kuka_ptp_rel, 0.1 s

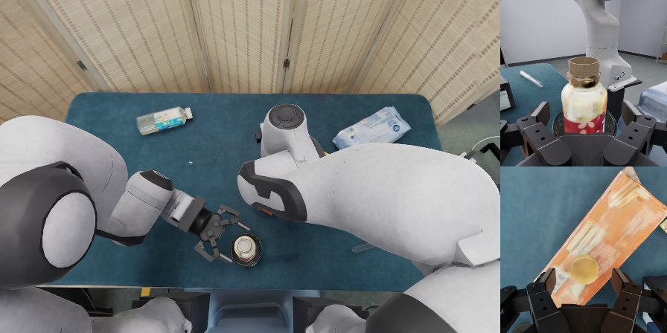R joints 29 5 -5 -145 2 151 -35, 420 -62 97, 0 1 -100, 21 -98 -1, 66. L joints 3 15 -4 -155 -62 98 126, 212 31 119, -45 -88 -19, -89 45 1, 85. Camera 124 -16 867, 39 3 -92, 4 -100 -2

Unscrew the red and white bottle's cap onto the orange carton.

R: PTP_REL {A1 -0.45, A2 -1.75, A3 -0.12, A4 -0.03, A5 -0.27, A6 -1.67, A7 -0.38}
R: GRIP(65.7)
L: PTP_REL {A1 0.63, A2 -0.70, A3 0.57, A4 0.28, A5 1.12, A6 -0.84, A7 -0.61}
